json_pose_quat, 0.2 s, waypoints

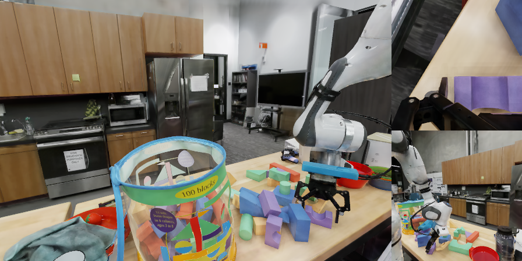R 242 7 19, -17 39 -91, 93 36 -2, 88. Camera 20 620 461, 81 -54 -24, -56 -83 -4
{"arm": {"position": [0.242, 0.007, 0.019], "rotation": [0.183, -0.553, -0.805, -0.114], "gripper": 0.088}}

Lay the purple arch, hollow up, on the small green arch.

{"arm": {"position": [0.244, 0.008, 0.017], "rotation": [0.183, -0.545, -0.809, -0.119], "gripper": 0.084}}
